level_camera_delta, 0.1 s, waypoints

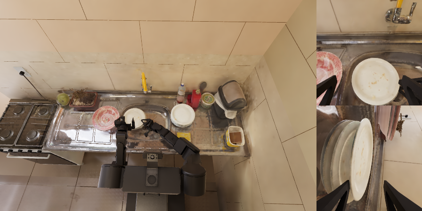R -139 1290 582, -85 20 48, -18 -98 8, 52. L -252 1132 538, 3 37 93, 100 1 -4, 99. Camera 1305, -1 87 50, 100 1 0

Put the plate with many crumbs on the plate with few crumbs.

R505511498500500497501
